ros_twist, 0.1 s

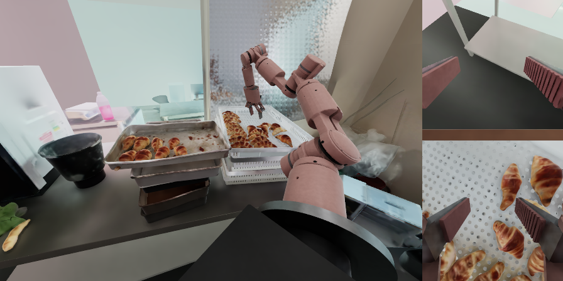R 445 -809 278, -7 -44 -90, -98 20 -3, 61. L 571 467 -172, 73 4 -68, 3 -100 -1, 81. Base. Head -44 29. Camera 37 -34 567, 63 -61 -49, -70 -72 0

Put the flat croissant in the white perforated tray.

right_twist: {linear: {x: 0.316, y: 0.446, z: 0.107}, angular: {x: 0.06, y: -0.25, z: 1.61}}
right_gripper: {position: 0.063}
left_twist: {linear: {x: 0.000, y: 0.000, z: 0.000}, angular: {x: 0.00, y: 0.00, z: 0.00}}
left_gripper: {position: 0.081}
cmd_vel: {linear: {x: 0.000, y: 0.000}, angular: {z: 0.00}}
head: {pan: 0.00, tilt: 0.00}
